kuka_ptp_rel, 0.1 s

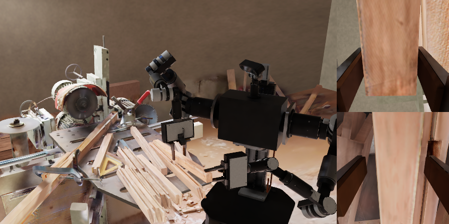R joints 37 92 -36 -54 143 81 -13, 611 -173 60, 6 10 -99, 83 -56 0, 49. L joints 31 92 -38 -90 -12 42 63, 734 18 73, 72 -70 -2, 5 9 -99, 38. Torso joints 305. Base. Head -35 31. Camera 1922 492 808, -82 -45 -34, -48 88 0

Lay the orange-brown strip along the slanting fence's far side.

R: GRIP(44.1)
L: GRIP(33.5)
